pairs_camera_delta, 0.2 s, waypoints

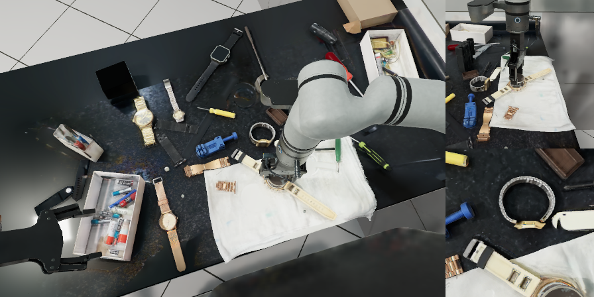R 121 55 689, 0 36 93, 100 2 -1, 48. L -212 135 507, 78 -1 62, 29 89 -35, 62. Camera 703, 0 -36 -93

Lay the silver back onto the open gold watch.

R: position x=-2 y=+2 z=+6 rotation rx=-0.5 ry=-0.7 rz=+0.1 grip=-5 | L: position x=+1 y=+0 z=-1 rotation rx=+0.5 ry=+0.7 rz=-0.3
